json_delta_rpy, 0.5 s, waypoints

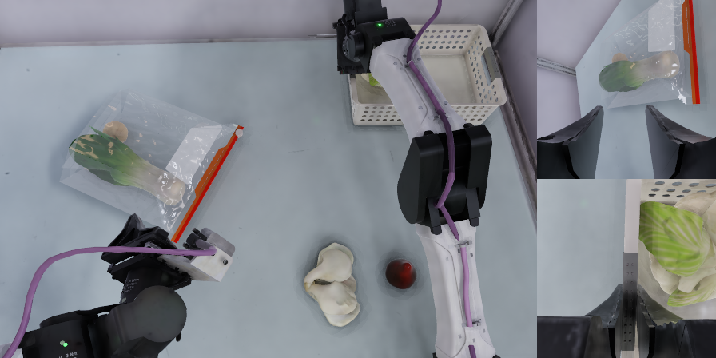R 620 -217 73, 65 -5 -76, -1 -100 6, 11. L 229 133 203, 96 -9 -25, -25 -62 -75, 40. Camera -8 -25 809, 45 -2 -89, -4 -100 0

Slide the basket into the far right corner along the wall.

{"right": {"position": {"x": -2.7, "y": 1.3, "z": -1.9}, "rotation": {"roll": 0.0, "pitch": 0.5, "yaw": 0.0}, "grip": 0.38}, "left": {"grip": 0.48}}
